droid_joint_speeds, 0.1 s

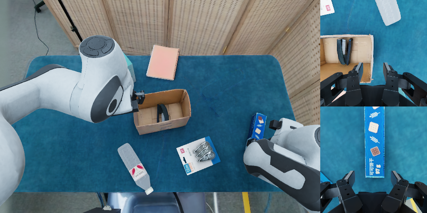R joints -14 -3 -11 -161 -1 163 -50, 360 -418 101, 9 -4 -100, -32 -95 1, 68. L joints -19 -3 2 -136 -2 134 106, 471 97 216, 1 -3 -100, -23 97 -3, 39. Camera 224 -31 830, 38 2 -92, 6 -100 0

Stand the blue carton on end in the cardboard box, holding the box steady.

[-0.01, 0.09, 0.02, -0.01, 0.10, 0.10, -0.09, 0.20, 0.00, 0.00, 0.00, 0.00, -0.01, 0.00, 0.00, 0.54]
